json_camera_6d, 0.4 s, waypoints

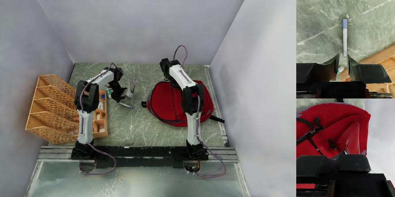R 226 -69 1026, 58 24 78, 81 -11 -57, 0. L -202 11 1073, 28 69 66, -37 72 -59, 27. Camera 960, 3 -52 -85
{"right": {"position": [0.226, -0.069, 1.026], "rotation": [0.053, -0.965, 0.255, 0.812, -0.107, -0.574], "gripper": 0.000}, "left": {"position": [-0.202, 0.011, 1.073], "rotation": [0.883, 0.081, -0.462, -0.373, 0.719, -0.587], "gripper": 0.027}}

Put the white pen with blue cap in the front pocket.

{"right": {"position": [0.226, -0.069, 1.026], "rotation": [0.053, -0.966, 0.254, 0.812, -0.107, -0.574], "gripper": 0.000}, "left": {"position": [-0.211, 0.025, 1.085], "rotation": [0.896, 0.069, -0.440, -0.362, 0.687, -0.630], "gripper": 0.028}}
